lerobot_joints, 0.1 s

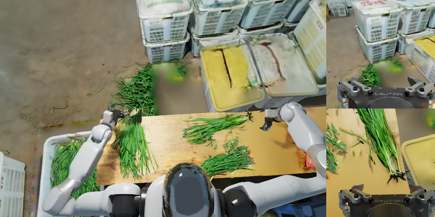R joints -114 -21 53 77 29 4 -48, 479 -529 146, 23 10 -97, 97 -13 22, 101. L joints 64 -25 -23 -110 -65 29 -8, 550 334 202, 81 -21 -55, -26 -97 -2, 101. Camera 22 51 1371, 40 3 -92, 2 -100 -2
{"right_j1.pos": -114.3, "right_j2.pos": -21.4, "right_j3.pos": 53.2, "right_j4.pos": 76.9, "right_j5.pos": 28.9, "right_j6.pos": 3.6, "right_j7.pos": -47.7, "right_grip.pos": 100, "left_j1.pos": 64.5, "left_j2.pos": -24.8, "left_j3.pos": -22.5, "left_j4.pos": -110.1, "left_j5.pos": -65.2, "left_j6.pos": 28.6, "left_j7.pos": -7.9, "left_grip.pos": 100}

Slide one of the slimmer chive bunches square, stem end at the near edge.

{"right_j1.pos": -119.9, "right_j2.pos": -32.1, "right_j3.pos": 53.6, "right_j4.pos": 73.8, "right_j5.pos": 30.8, "right_j6.pos": 5.8, "right_j7.pos": -49.0, "right_grip.pos": 100, "left_j1.pos": 64.5, "left_j2.pos": -24.8, "left_j3.pos": -22.5, "left_j4.pos": -110.1, "left_j5.pos": -65.2, "left_j6.pos": 28.6, "left_j7.pos": -7.9, "left_grip.pos": 100}
